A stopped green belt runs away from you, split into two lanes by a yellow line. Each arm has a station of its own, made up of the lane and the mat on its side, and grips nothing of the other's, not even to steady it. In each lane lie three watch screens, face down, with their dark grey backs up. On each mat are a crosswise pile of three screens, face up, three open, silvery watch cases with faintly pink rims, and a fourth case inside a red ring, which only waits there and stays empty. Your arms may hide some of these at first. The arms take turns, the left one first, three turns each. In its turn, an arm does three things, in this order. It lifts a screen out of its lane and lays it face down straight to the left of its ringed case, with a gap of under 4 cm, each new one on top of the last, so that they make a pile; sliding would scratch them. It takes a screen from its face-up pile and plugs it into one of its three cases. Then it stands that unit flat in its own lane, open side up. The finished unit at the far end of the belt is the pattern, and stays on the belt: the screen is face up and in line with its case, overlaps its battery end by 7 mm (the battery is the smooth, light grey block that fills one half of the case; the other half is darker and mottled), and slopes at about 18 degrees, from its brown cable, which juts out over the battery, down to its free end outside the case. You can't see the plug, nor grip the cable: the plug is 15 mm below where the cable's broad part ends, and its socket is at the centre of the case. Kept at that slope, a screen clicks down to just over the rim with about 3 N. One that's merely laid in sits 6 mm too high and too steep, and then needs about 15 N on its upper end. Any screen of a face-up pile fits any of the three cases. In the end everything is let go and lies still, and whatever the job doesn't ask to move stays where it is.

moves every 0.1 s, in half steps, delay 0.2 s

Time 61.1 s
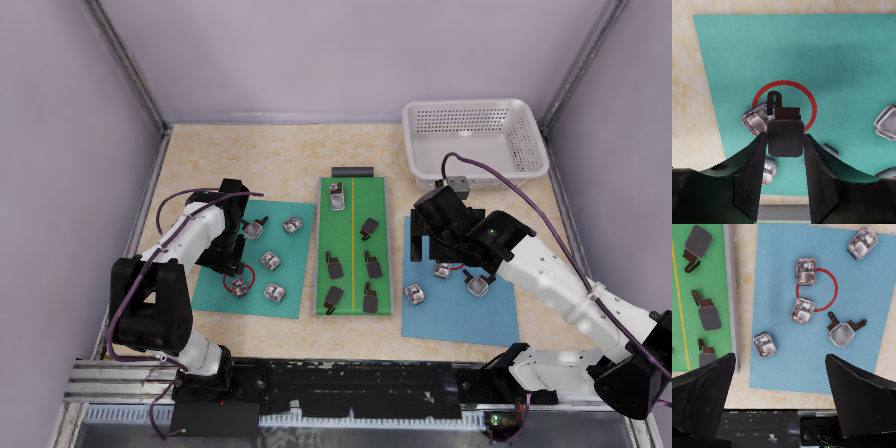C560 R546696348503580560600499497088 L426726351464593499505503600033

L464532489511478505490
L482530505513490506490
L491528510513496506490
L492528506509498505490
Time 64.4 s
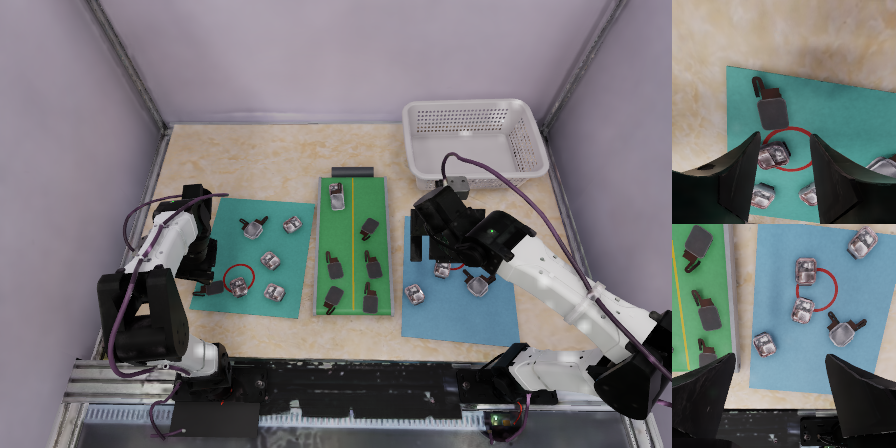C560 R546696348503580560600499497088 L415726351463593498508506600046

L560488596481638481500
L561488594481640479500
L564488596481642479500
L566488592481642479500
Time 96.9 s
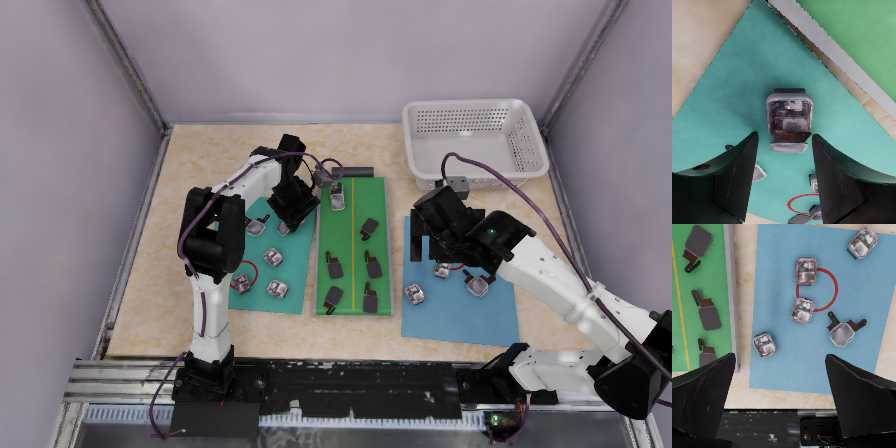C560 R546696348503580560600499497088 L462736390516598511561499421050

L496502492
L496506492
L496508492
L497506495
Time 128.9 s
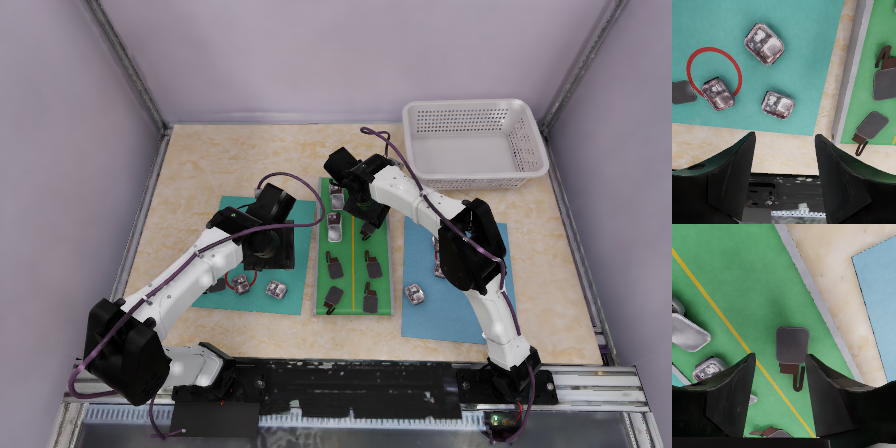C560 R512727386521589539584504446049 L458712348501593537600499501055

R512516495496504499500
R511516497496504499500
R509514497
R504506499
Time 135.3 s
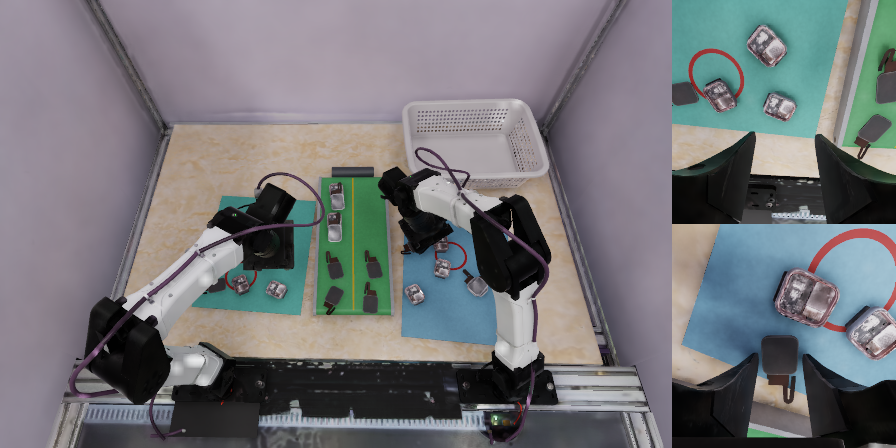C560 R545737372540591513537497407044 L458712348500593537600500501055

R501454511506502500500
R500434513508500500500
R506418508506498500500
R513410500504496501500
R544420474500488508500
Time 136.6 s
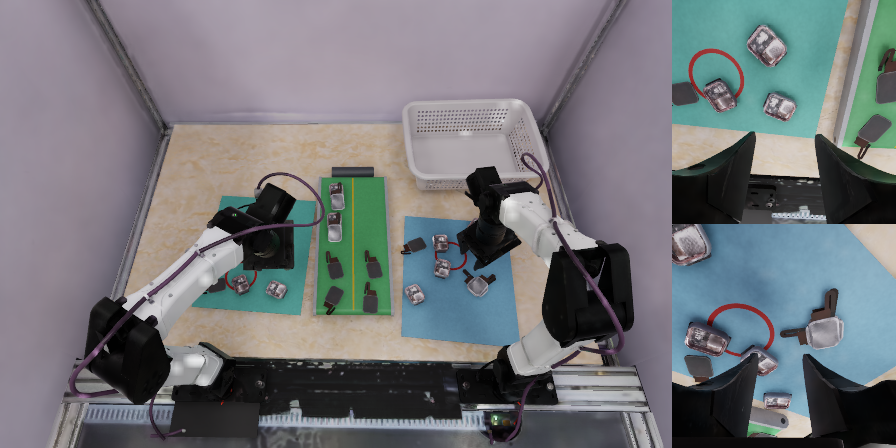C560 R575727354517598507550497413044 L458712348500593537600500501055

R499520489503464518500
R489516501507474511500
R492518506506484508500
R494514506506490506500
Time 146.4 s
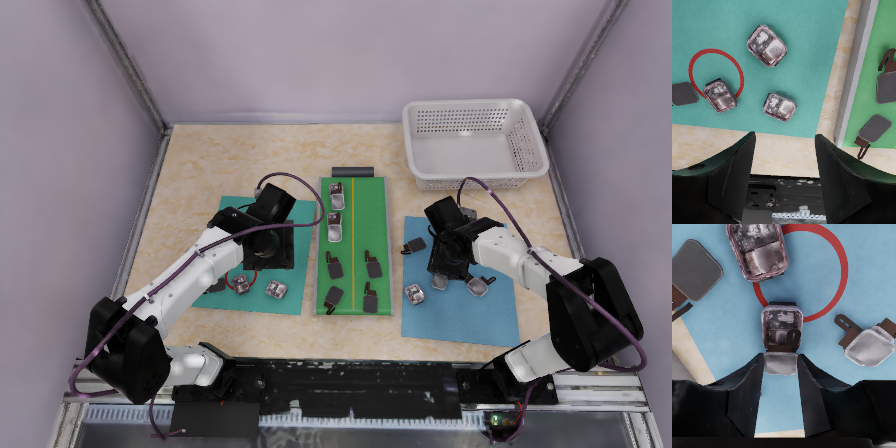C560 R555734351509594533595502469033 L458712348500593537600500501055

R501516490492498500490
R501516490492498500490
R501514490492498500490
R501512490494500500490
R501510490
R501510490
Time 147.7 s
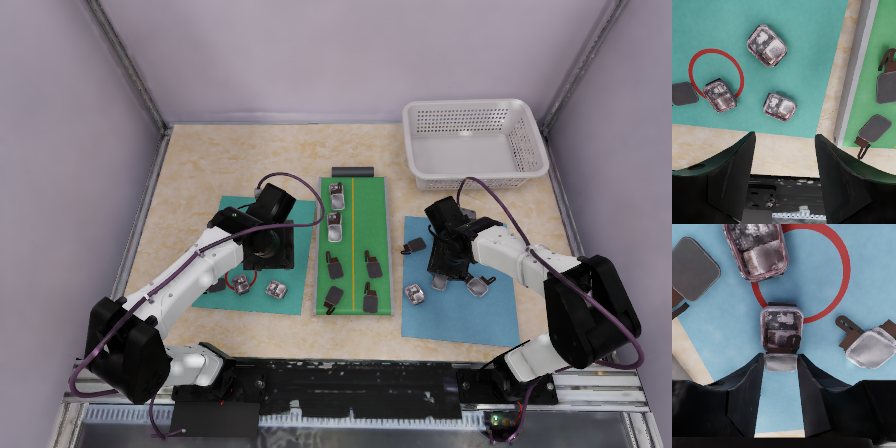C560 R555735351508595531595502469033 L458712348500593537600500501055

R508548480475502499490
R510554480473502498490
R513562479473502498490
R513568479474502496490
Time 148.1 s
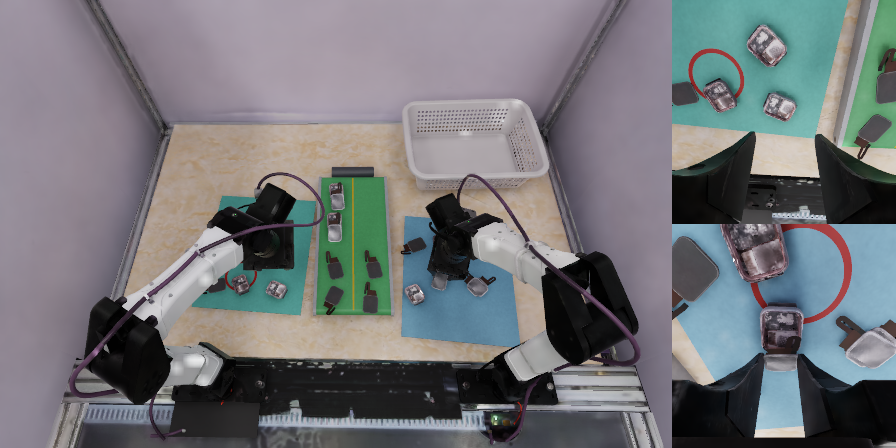C560 R555735351507596528595502469033 L458712348500593537600500501055

R515572479475502494490
R517576480475502492490
R519578481478502491490
R500500500500500500490
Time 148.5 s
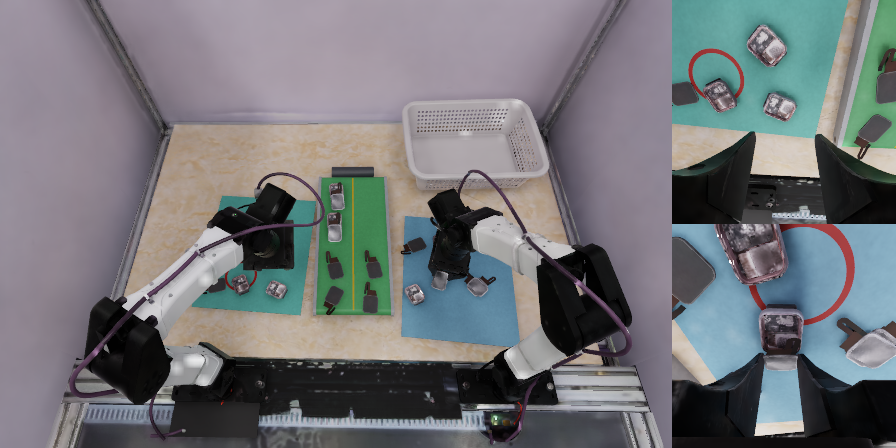C560 R555736351505598521595502468033 L458712348500593537600500501055

R500500500
R500486500
R501490498
R501488498
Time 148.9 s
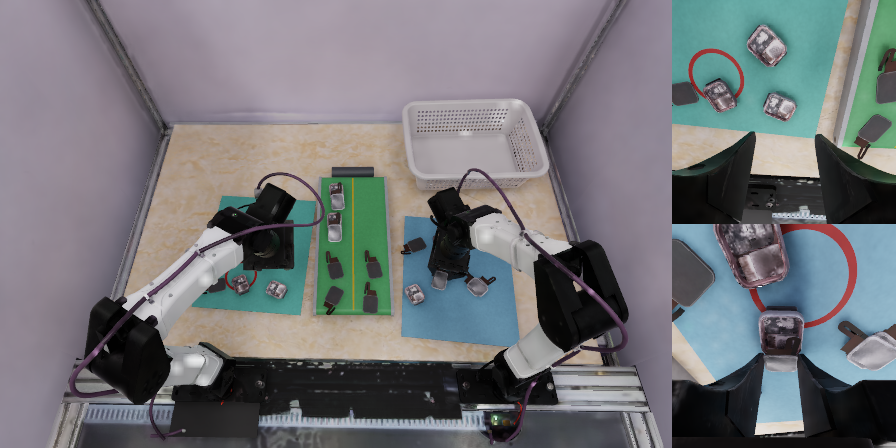C560 R555736351504598520595502469033 L458712348500593537600500501055

R501490498
R501480498
R501470498
R501446498
R500422500
R494398506
R487382515506498502490
R463392532506494502490
R443410543503488499490
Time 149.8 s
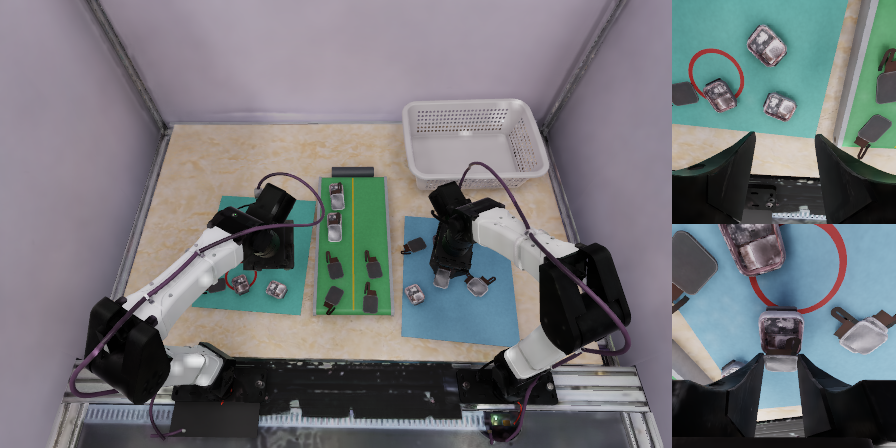C560 R555729351505598518595501469033 L458712348500593537600500501055

R406442565499480497490
R379470580495474496490
R365486592493472496490
R361484597495470496490
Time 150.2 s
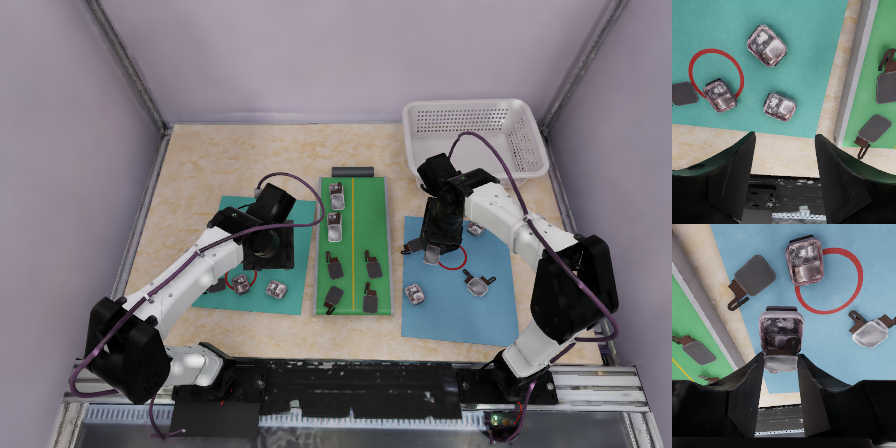C560 R546718362503598521597503475033 L458712348500593537600500501055

R368484593499472497490
R379488580499470497490
R412498546497476497490
R441506521493480496490
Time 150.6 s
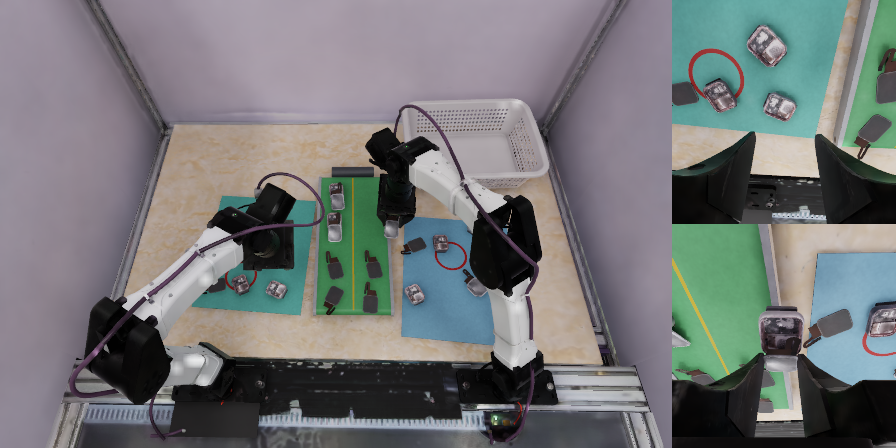C560 R523721381501598520599502488033 L458712348500593537600500501055

R473510494493488496490
R485506487494492498490
R488502484497494501490
R488504486499494502490
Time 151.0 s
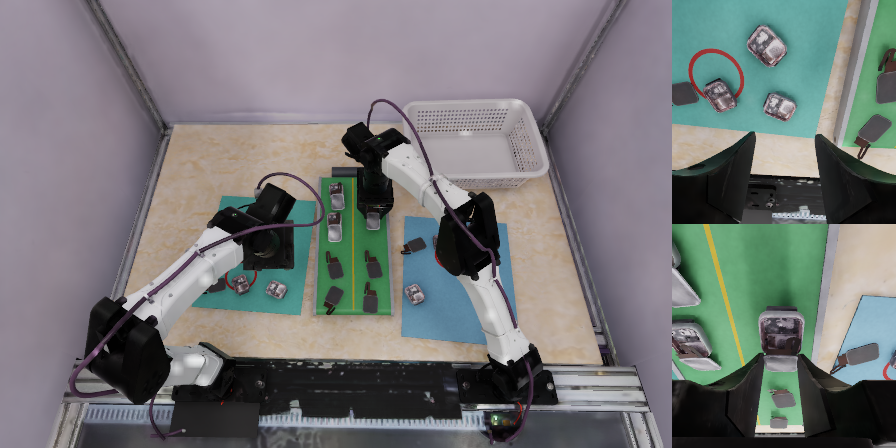C560 R515726387502598518600499495033 L458712348500593537600500501055

R487504490501494503490
R483494495505494504490
R479484500506496506490
R479480500506496506490
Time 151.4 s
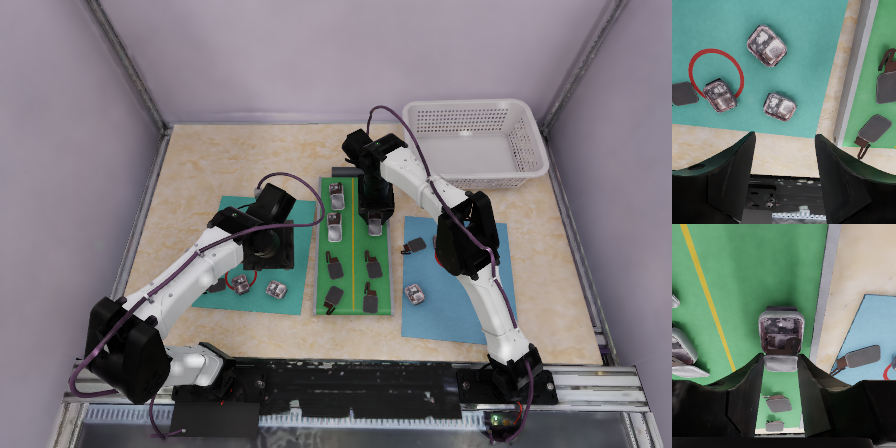C560 R516730385504599515600497496033 L458712348500593537600500501055

R479480500506496506490
R479480500506496506490
R479480500506496506490
R479480500506496506490
R479480500506496506490
R481480500506496506490
R483480501506496506490
R485482500505498506490
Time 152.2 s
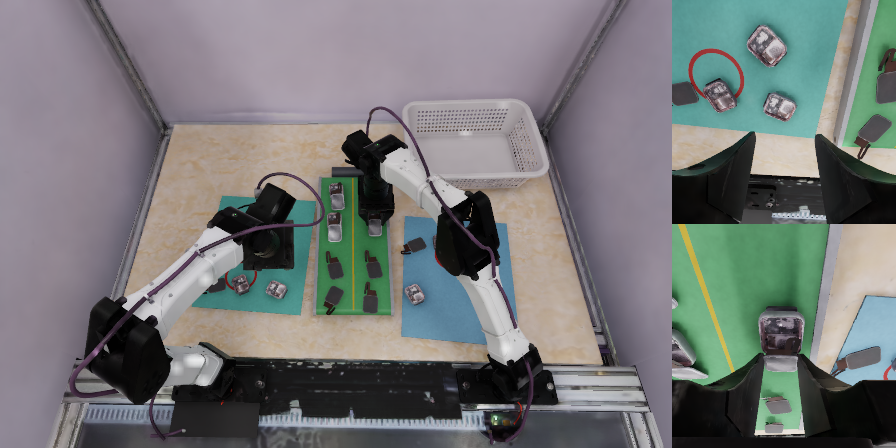C560 R516730385504599515600497496033 L458712348500593537600500501055

R494482498
R508484500
R515488500
R515492500
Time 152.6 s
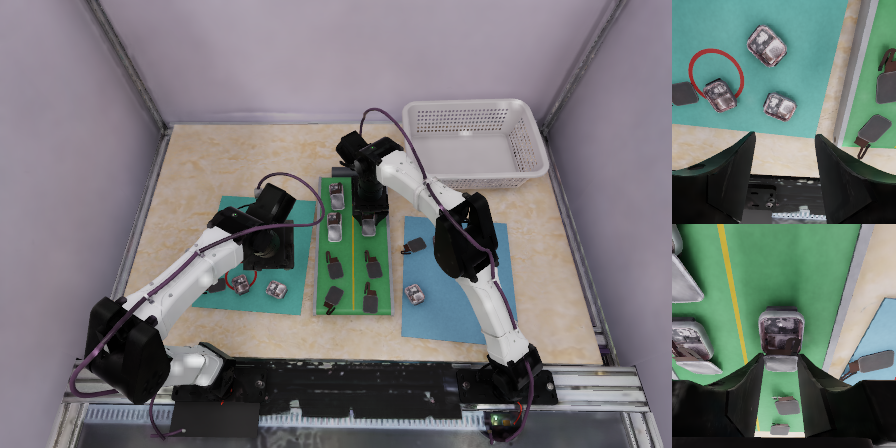C560 R512729385500598518600500499033 L458712348500593537600500501055

R513496500
R511500497
R509500499
R506500502
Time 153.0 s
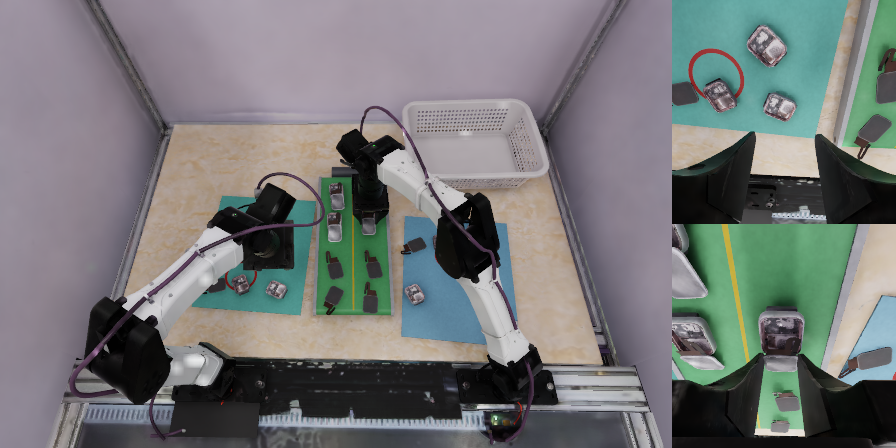C560 R512728385500598518600500499033 L458712348500593537600500501055

R503500503
R503500505
R501500504
R499500504
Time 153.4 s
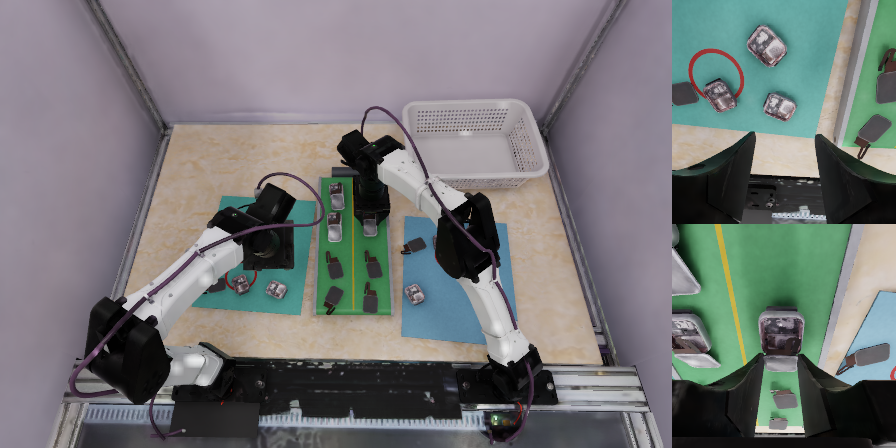C560 R513728384501599517600500499033 L458712348500593537600500501055

R497500503
hold
hold
R499504497498500499490
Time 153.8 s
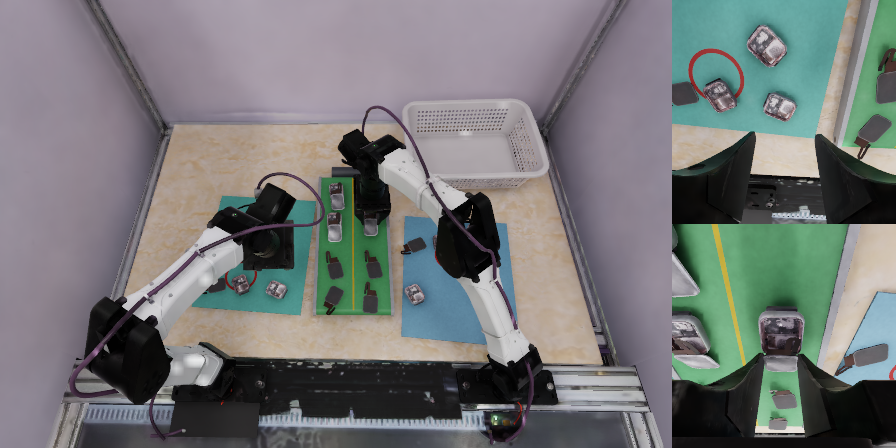C560 R513728385500598517600500499033 L458712348500593537600500501055

R499506496494502498490
R499506496
R499508497
R502522494492502498490
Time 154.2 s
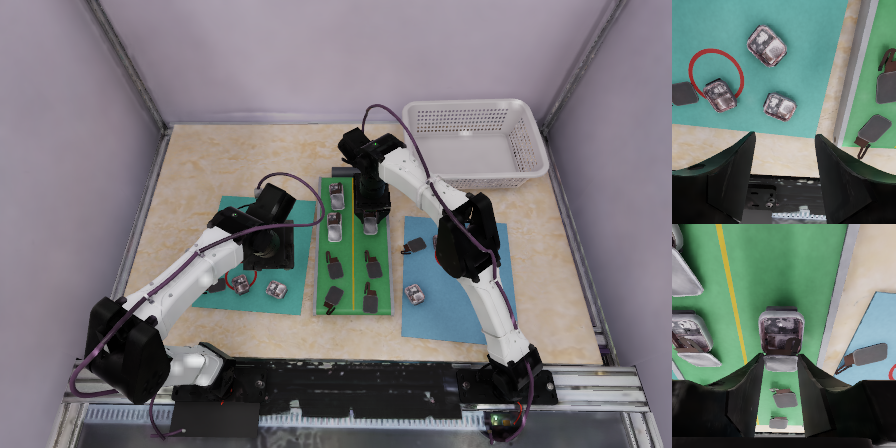C560 R512725386500598519600501498033 L458712348500593537600500501055

R503528490493500496490
R502530492493500496490
R502528494493500496490
R502526494495500496490
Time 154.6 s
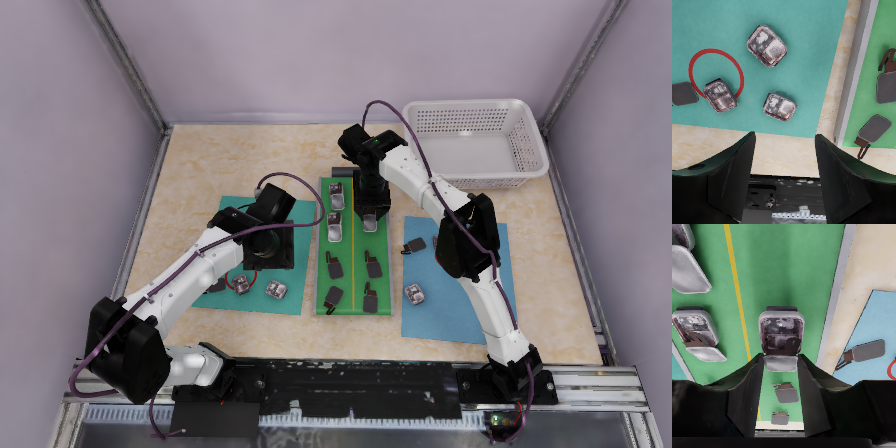C560 R512724385499598519600501498033 L458712348500593537600500501055

R502518494
R501504498
hold
R500496500
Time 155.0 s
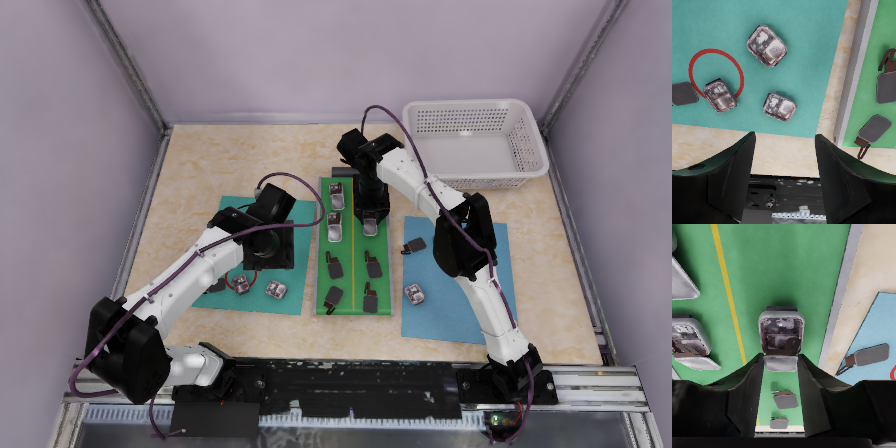C560 R513728385502599515600499498033 L458712348500593537600500501055

R500496500
R499494502
R497490503
R496488505
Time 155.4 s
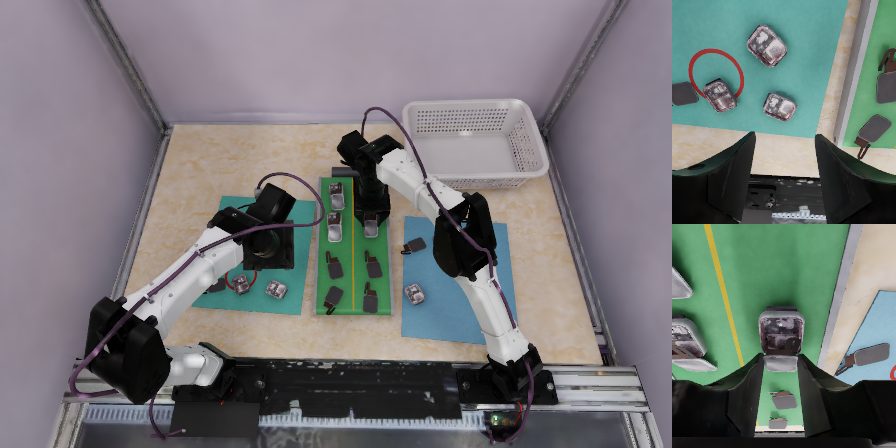C560 R513729384502599514600498498033 L458712348500593537600500501055

R496488505
R497488503
R497488501
R499488502
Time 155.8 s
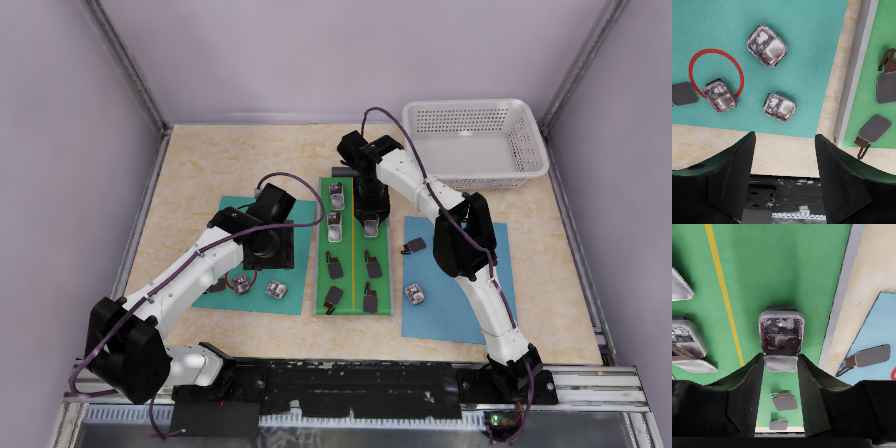C560 R513729384502599515600498498033 L458712348500593537600500501055

R499490502
R497490501
R497490501
R499492502
R499496502
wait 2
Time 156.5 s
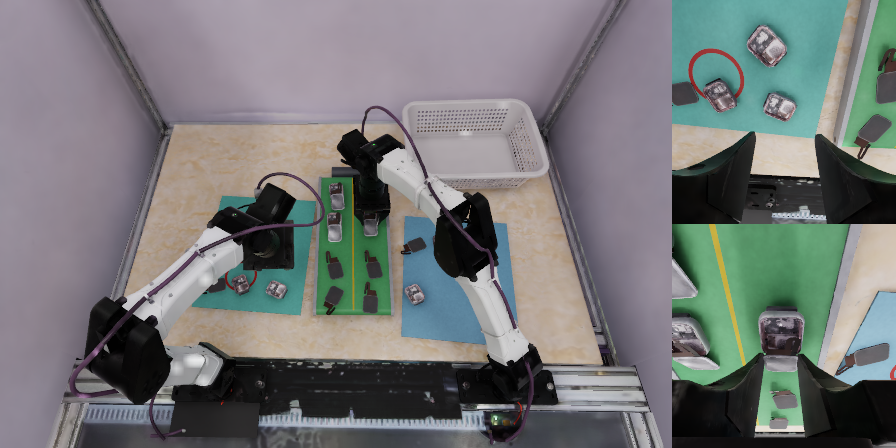C560 R513728385501599516600499498033 L458712348500593537600500501055

hold
R497500501497500501490
R498500499
R498500499
R503506497
R504508495
R503508497
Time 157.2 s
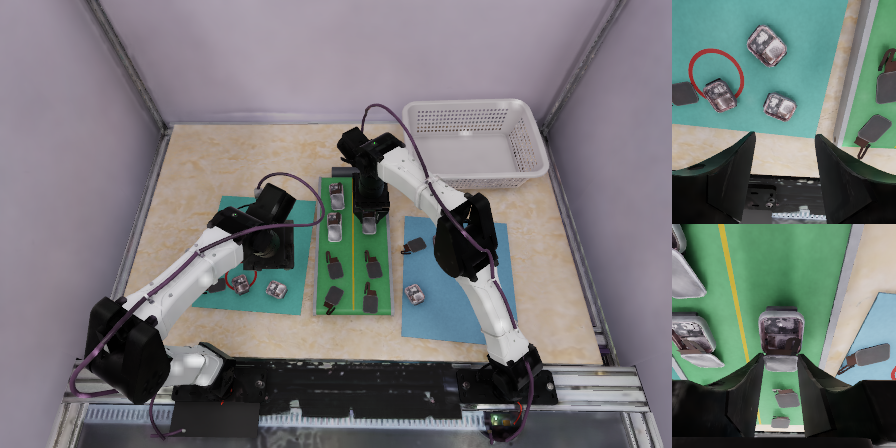C560 R512727385500599517600500498033 L458712348500593537600500501055

R503508499
R503508499
R503510499
R504512499
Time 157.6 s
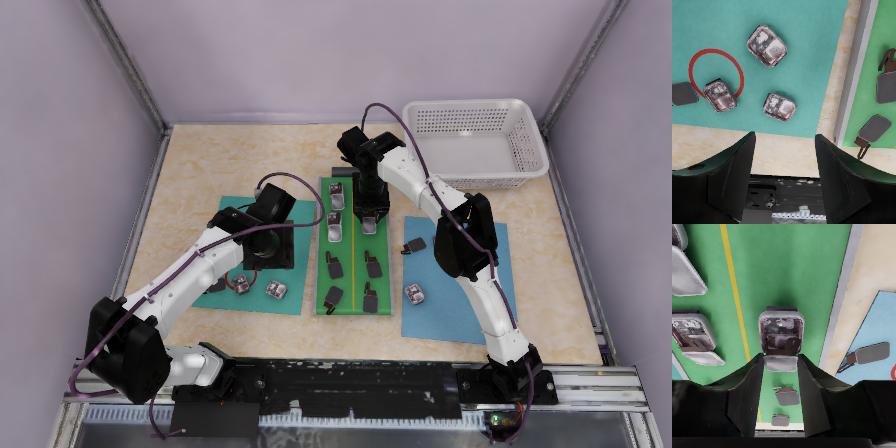C560 R512726385500599517600501498033 L458712348500593537600500501055

R503512499
R502512501
R502512501
R503510499
R500506500
hold
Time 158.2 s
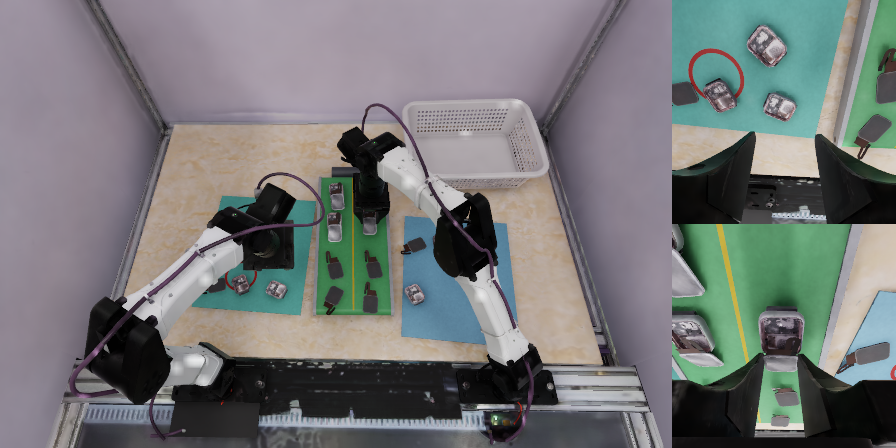C560 R512727385500599515600500498033 L458712348500593537600500501055

hold
hold
R503498499
R503500499
hold
R503500497
R503500497
R503500497
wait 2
R501494503
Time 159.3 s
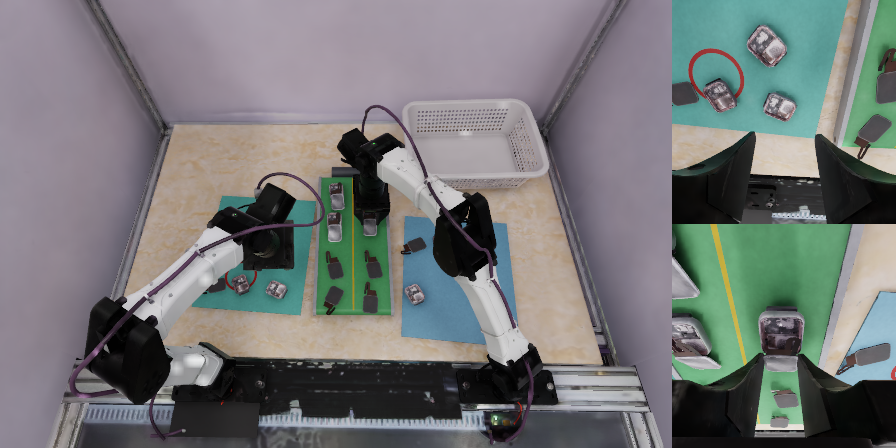C560 R513728385501599514600499498033 L458712348500593537600500501055

R499492504
R499492504
R497492503
R497492503
R497492501
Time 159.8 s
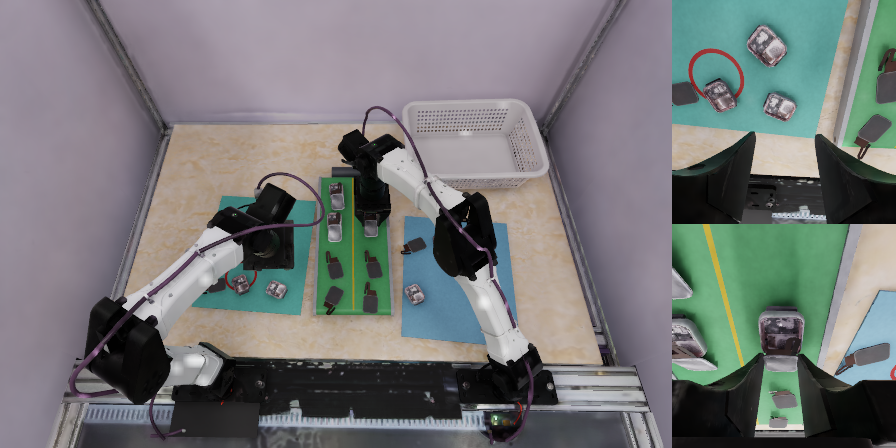C560 R513729384501599514600499498033 L458712348500593537600500501055

R499492502
R499492502
R499492502
R499492502
R499492502
R499492502
R500494500
R500494500
hold
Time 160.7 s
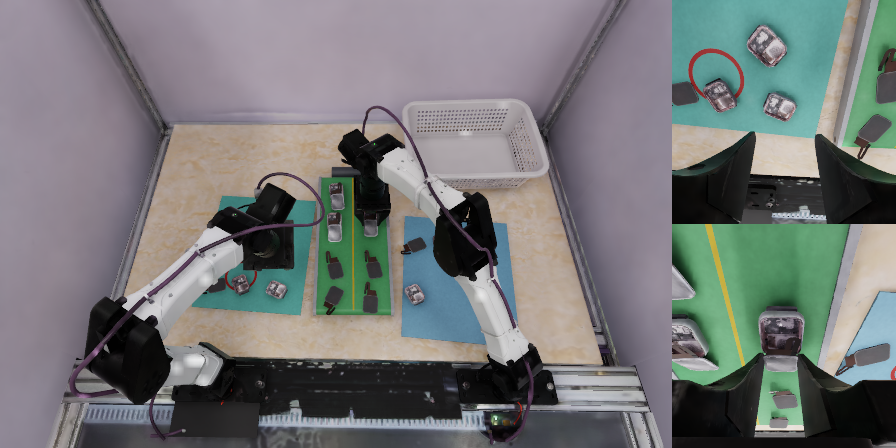C560 R513729385501599515600499498033 L458712348500593537600500501055

hold
R500504500
R500504500
R500504500
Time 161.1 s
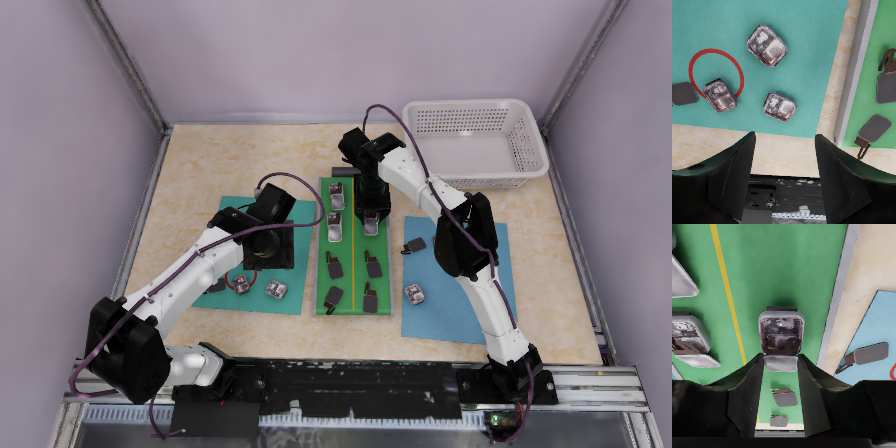C560 R513727385500599515600500498033 L458712348500593537600500501055

R498504499
R497504501
R497502501
hold
R498504499
R499506497
R501508496
R501508498
R501508498
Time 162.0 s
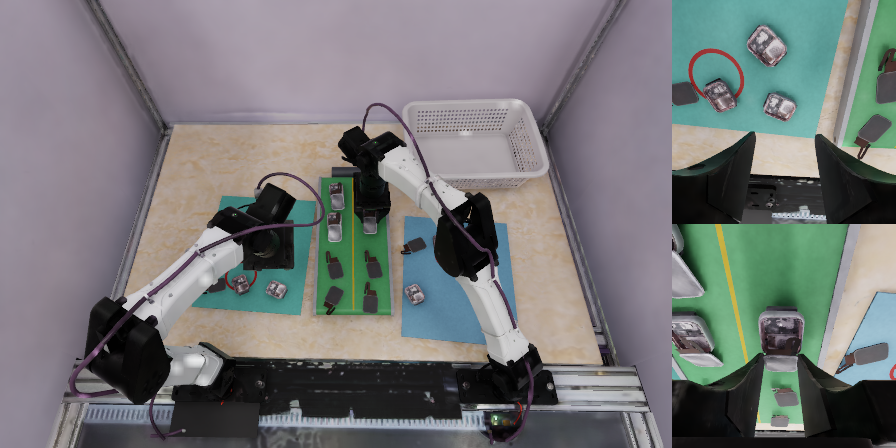C560 R513727385500599516600501498033 L458712348500593537600500501055

R501508498
R499510497
R501512498
R499510497
R499508497
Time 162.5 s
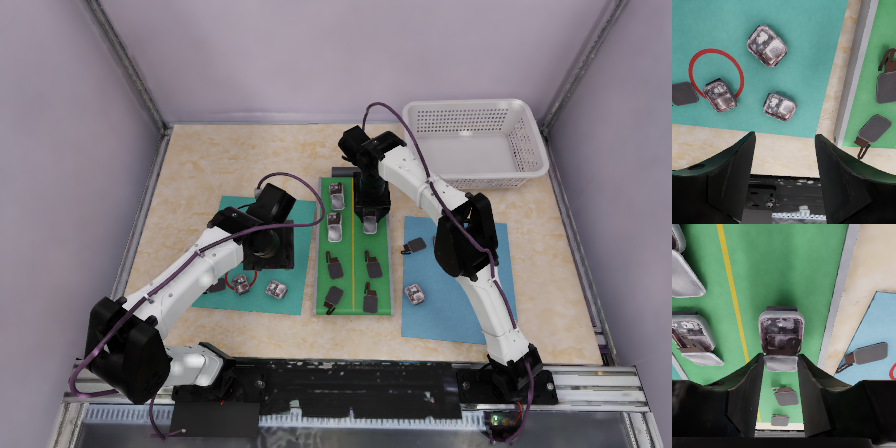C560 R513727385500599516600501498033 L458712348500593537600500501055

R501504498
hold
hold
hold
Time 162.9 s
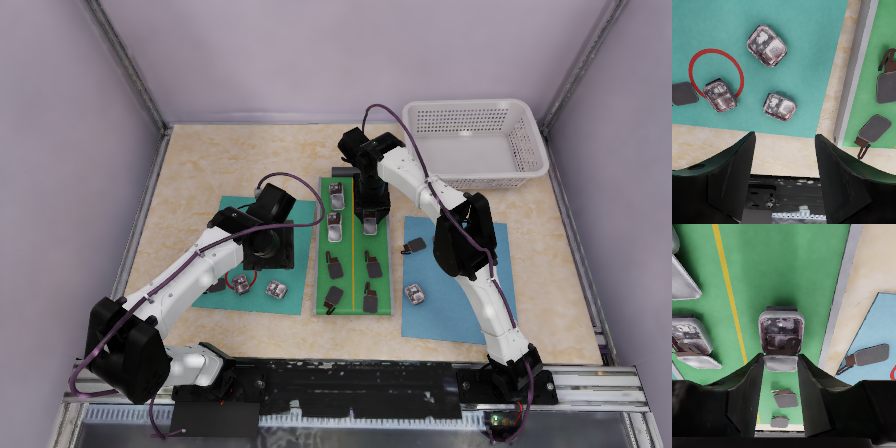C560 R513728385500599515600500498033 L458712348500593537600500501055

R501506498
R501512498499502497490
R501516498
R501516498
R501514498
R501512498
R501510498
R503510499
R503512499
R503510499
R500508500
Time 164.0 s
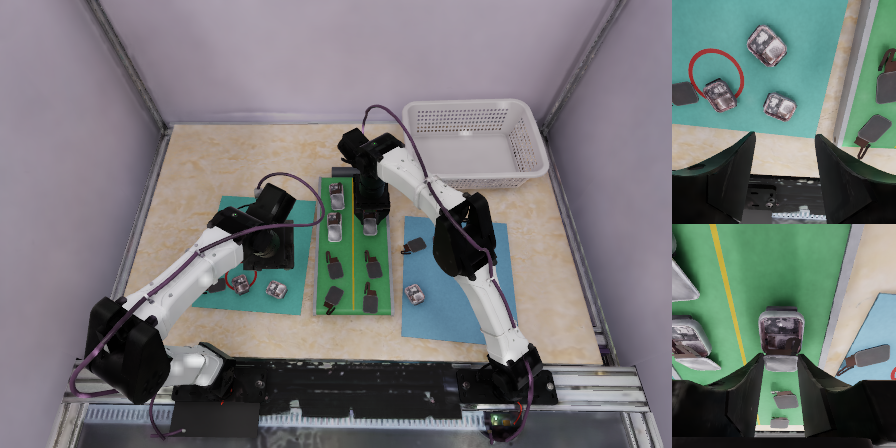C560 R513729385501599515600499498033 L458712348500593537600500501055

R497504503
R497502503
hold
hold
